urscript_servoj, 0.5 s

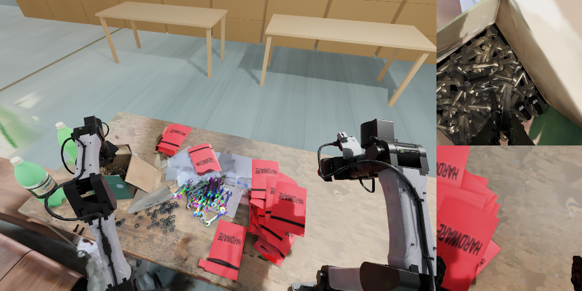R joints -13 76 99 -84 -7 -12, 274 -347 323, 50 2 -87, 1 -100 -1, 94. L joints 19 136 138 -72 -2 -37, 501 496 151, 30 15 -94, 81 -56 17, 9. Camera -123 46 867, 70 -3 -71, -5 -100 0
servoj([-0.2223, 1.3265, 1.7284, -1.4657, -0.1254, -0.2047]) # right
rq_move(0) # right
servoj([0.3357, 2.3666, 2.4004, -1.2576, -0.0397, -0.6535]) # left
rq_move(231) # left

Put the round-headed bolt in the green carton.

servoj([0.3280, 2.4457, 2.3644, -1.1446, -0.1275, -0.8516]) # left
rq_move(255) # left
